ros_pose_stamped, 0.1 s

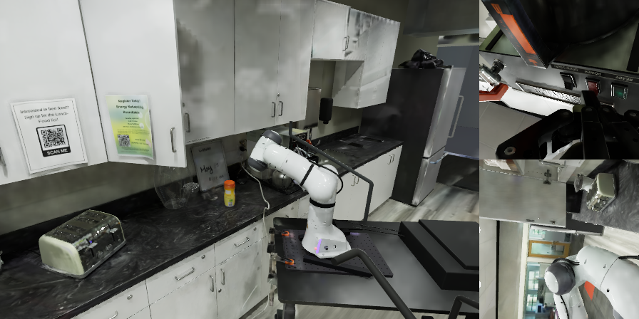R 28 -679 362, 17 -81 56, 88 38 29, 0. Camera 302 1081 883, 6 -94 -33, -100 -7 0
pose: {position: {x: 0.0276, y: -0.6786, z: 0.3621}, orientation: {x: 0.358, y: 0.306, z: -0.426, w: 0.772}}
gripper: {position: 0.0003}

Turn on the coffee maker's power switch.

pose: {position: {x: 0.0160, y: -0.6684, z: 0.3685}, orientation: {x: 0.356, y: 0.291, z: -0.423, w: 0.780}}
gripper: {position: 0.0000}
